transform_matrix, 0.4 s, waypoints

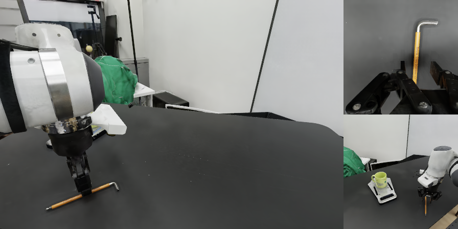R 329 25 34, 0 0 -100, -72 -70 0, 45. Camera 72 -242 374, 88 18 -43, 21 -98 2
matrix: 0.696 -0.718 0.001 0.329 -0.718 -0.696 -0.002 0.025 0.002 0.001 -1.000 0.034; gripper: 0.045

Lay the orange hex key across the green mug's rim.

matrix: 0.695 -0.719 0.000 0.330 -0.719 -0.695 0.000 0.026 0.000 0.000 -1.000 0.004
